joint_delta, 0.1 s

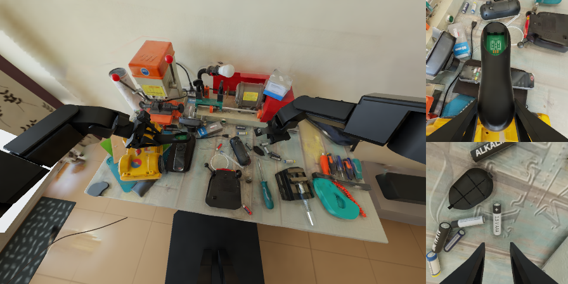R joints -59 38 90 -68 -29 54 40, 543 -255 40, 0 -1 -100, 99 17 -1, 29. L joints 25 -51 -35 87 46 -65 -35, 472 226 159, 7 -69 -72, -99 -11 0, 42. Torso joints 20. Base. Camera 216 25 594, 49 -1 -87, 0 -100 1

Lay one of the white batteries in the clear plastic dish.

R503496500507507499492499 L500500500500500500500489 B500500500
